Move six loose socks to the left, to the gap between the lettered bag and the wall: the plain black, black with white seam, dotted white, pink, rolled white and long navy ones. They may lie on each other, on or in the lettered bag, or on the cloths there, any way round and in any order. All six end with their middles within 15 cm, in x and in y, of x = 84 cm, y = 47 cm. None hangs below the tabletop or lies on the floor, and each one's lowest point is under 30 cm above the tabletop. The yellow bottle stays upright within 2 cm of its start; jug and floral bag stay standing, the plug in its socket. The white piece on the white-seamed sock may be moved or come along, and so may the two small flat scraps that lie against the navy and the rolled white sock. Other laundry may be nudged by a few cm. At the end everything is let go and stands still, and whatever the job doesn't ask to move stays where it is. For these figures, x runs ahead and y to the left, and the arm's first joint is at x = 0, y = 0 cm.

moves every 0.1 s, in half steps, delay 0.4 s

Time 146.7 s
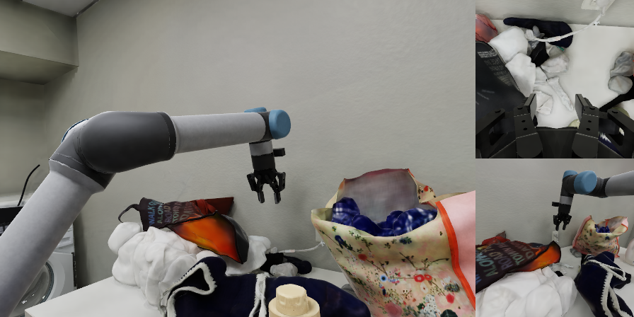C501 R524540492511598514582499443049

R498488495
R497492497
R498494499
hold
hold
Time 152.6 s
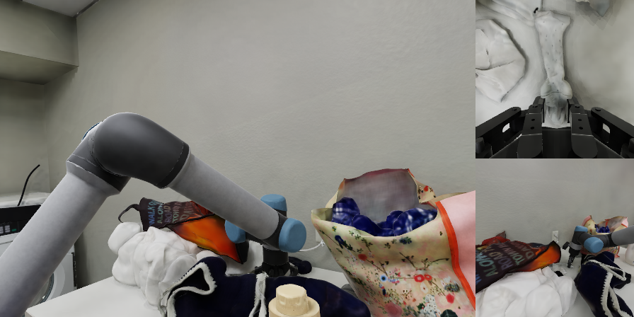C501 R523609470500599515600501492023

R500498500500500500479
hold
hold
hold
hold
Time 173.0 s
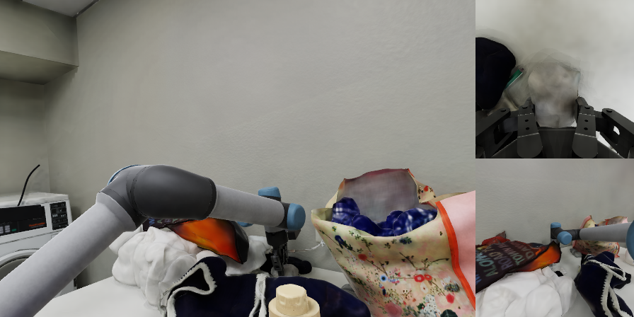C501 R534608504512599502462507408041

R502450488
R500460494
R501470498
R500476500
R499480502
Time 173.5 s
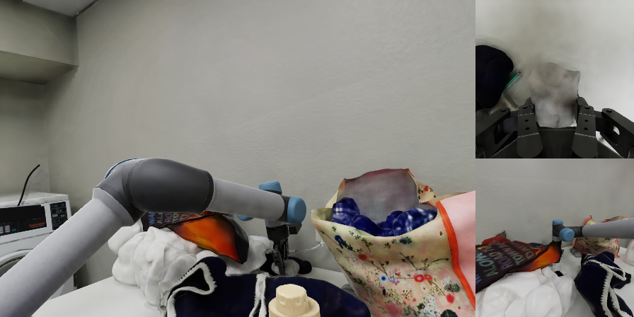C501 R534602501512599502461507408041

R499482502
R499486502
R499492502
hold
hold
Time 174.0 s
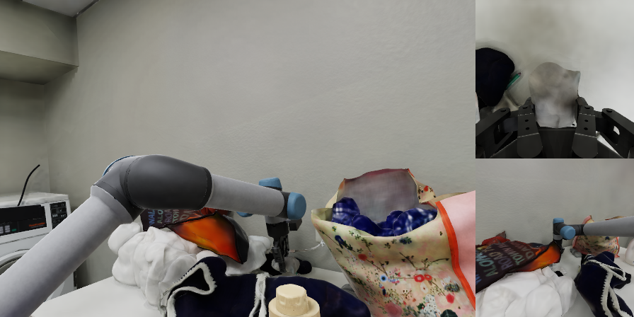C501 R534600500512599502461507408041

hold
hold
hold
R501486503499496502490
R501444509499486502490
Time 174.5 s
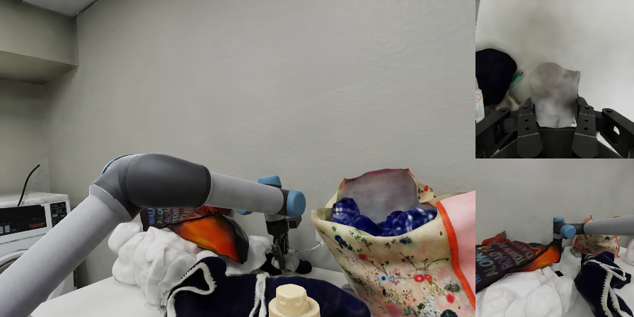C501 R535597500513599503461507408041

R499380513497472501490
R494308515497456501490
R482242508500440500490
R481282504500450500490
R466254493500444500490
R452242479500440500490
R459294480500452500490
R447288471500450500490
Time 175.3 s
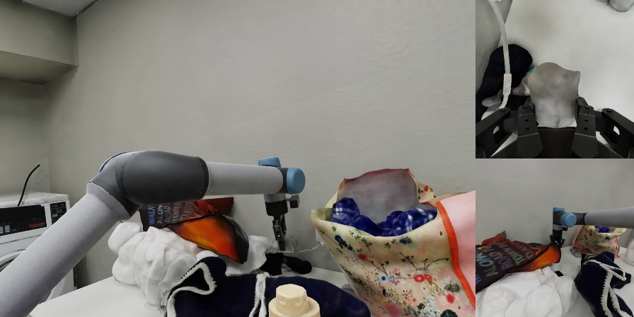C501 R534578502511599504477506403041

R445308466501456498490
R450340468501462498490
R463386475501474498490
R474430484500484500490
R485462490500490500490
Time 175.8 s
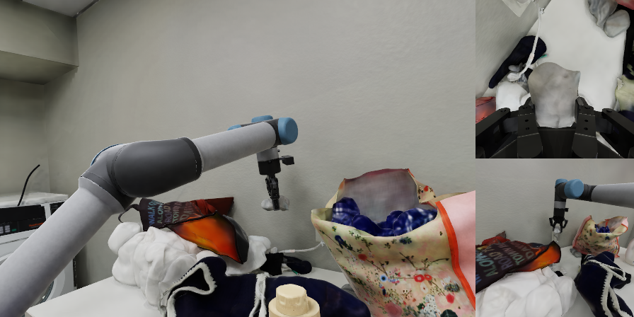C501 R529544500510599507504506400041

R491480495
R494490498
R498494499
hold
hold
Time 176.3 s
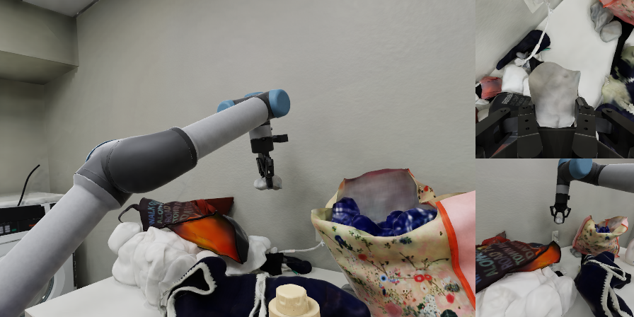C501 R524528497509599508517507402041

hold
hold
hold
hold
hold
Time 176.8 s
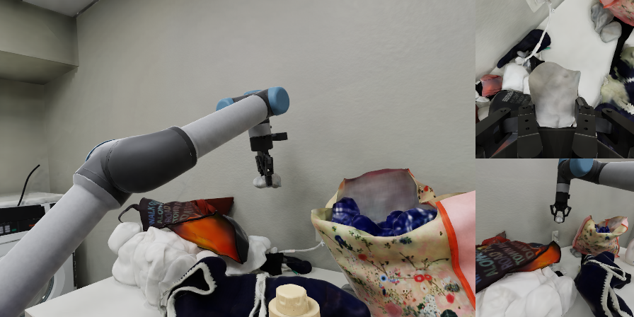C501 R523526496509599508519507402041

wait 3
R474518524500494500490
R407556580500478500490
R312606642500458500490
R324594629500460500490
R252624653500448500490
R306592609500460500490
R271606609500454500490
R327576575500466500490
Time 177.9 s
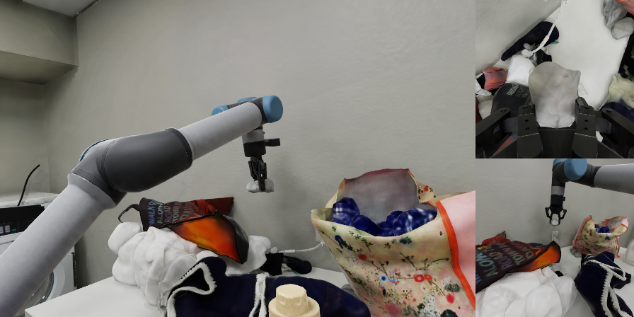C501 R514532505508599509526507404041

R341568561502468501490
R391544539502478501490
R431524523503486499490
R461510513501492498490
R481500505
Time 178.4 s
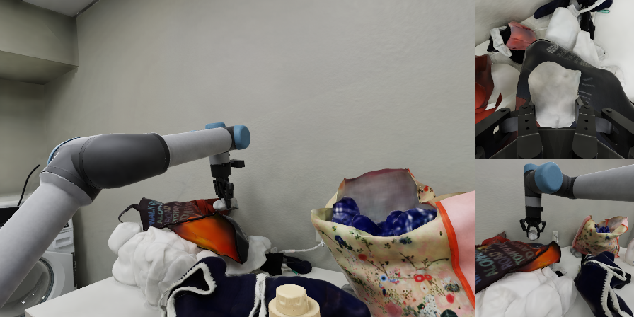C501 R483549523506599510547506412041

R491496501
R496494499
R498494499
R501496498
hold
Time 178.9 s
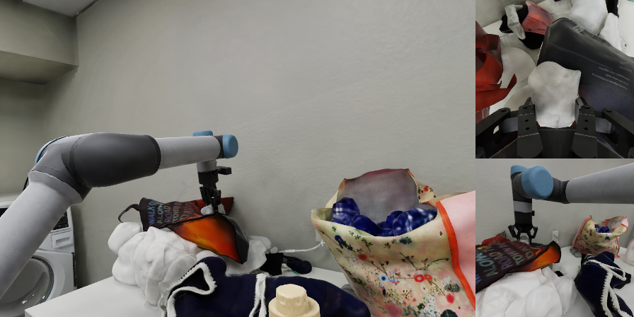C501 R472554527505599511553507415041

hold
hold
R500500500500500500516
R500500500500500500516
R500500500500500500516
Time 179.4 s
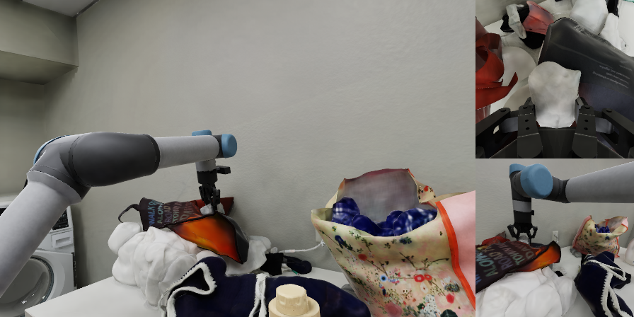C501 R471553527506599511554506416041

R502500501500500500516
R502500501500500500515
hold
hold
hold
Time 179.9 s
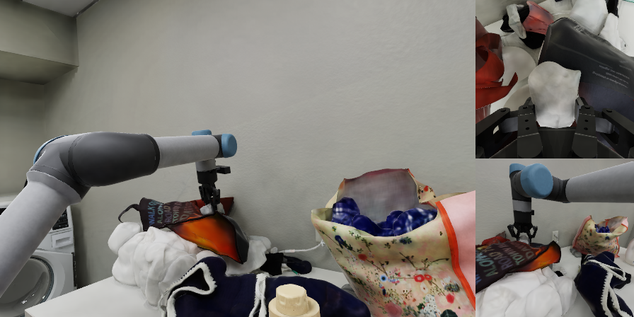C501 R471553527506599511554506416048

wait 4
R500492500
R500480500
R500470500
R500462500
R500458500
R500456500
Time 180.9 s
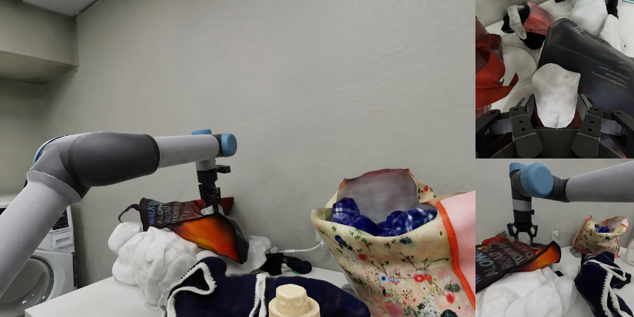C501 R472552527506599511554507416056

R500456500
R500458500
R500470500
R500482500
R500492500
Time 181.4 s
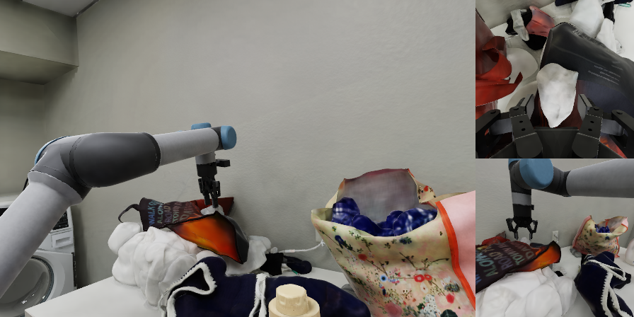C501 R472546527506599511554507416056

hold
hold
R500504500
R500504500
hold
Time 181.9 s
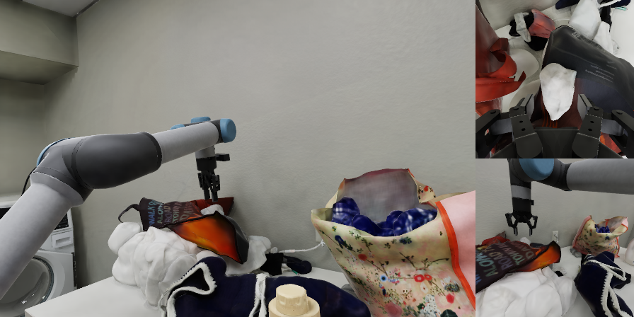C501 R472541527506599511554507416056

hold
R510502495
R534500483500494500500
R573496462501486498500
R614490437500478494500
R652482411501468492500
R681476386500462489500
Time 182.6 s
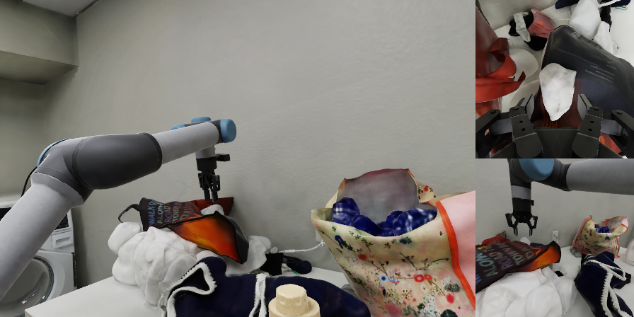C501 R472541526506599511554506416056

R697474366501458487500
R701474352499456487500
R692474347499458487500
R671476352499460487500
R641478368498466489500
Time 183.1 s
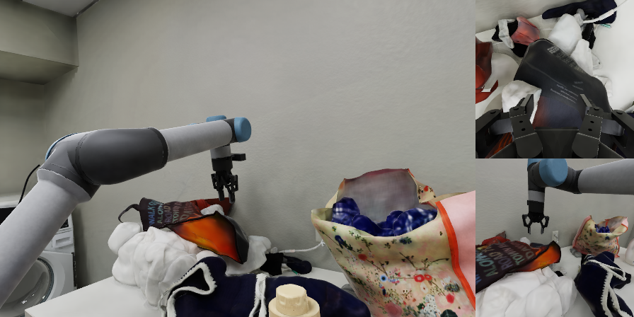C501 R490541517507599511564504423056

R603480398497474490500
R565482431498484493500
R535484458500490496500
R517486479
R506486490
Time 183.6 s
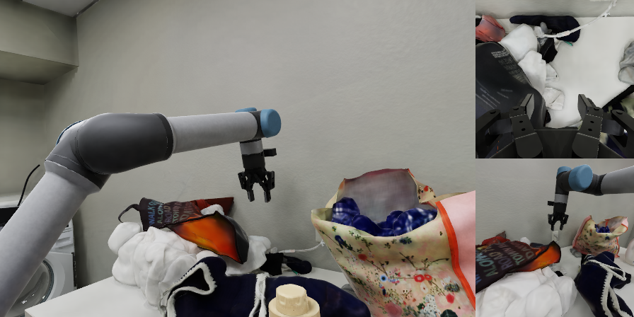C501 R518540495510599512579499438056

R502486494
R499486497
R499488497
R498490499
R498494499
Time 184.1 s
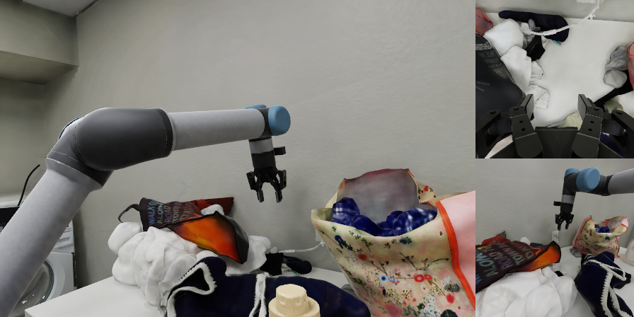C501 R524539489511599511582497443056

hold
hold
hold
hold
hold
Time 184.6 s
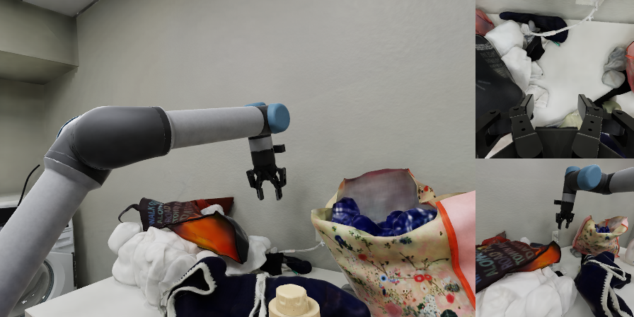C501 R524537488512599512582497443056

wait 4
R503508503
R511520511501494496500
R524540522505488493500
R538564536507478488500
R552588548509468482500
R563610559509460476500
R570630563509452471500
R574644565509448465500
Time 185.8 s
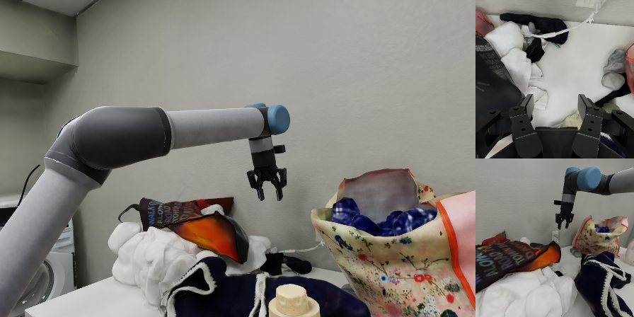C501 R525539489513598513583496445056

R572654564509444461500
R569660561510442459500
R561662553506440455500
R551660545505440453500
R542654535503442452500
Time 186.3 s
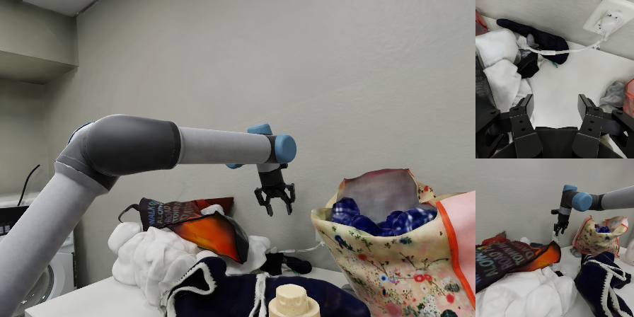C501 R534554498522595522592487463056

R532646527503446454500
R523632518500450455500
R513618509499456459500
R507600503499462463500
R504582500499470470500
